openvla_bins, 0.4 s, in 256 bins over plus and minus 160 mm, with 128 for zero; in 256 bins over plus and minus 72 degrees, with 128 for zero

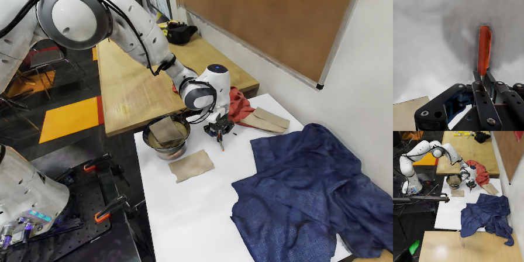R 103 33 898, 9 70 71, 98 -19 7, 12. Camera 683, -9 -70 -71

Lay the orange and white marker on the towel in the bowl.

127 122 121 128 127 129 0
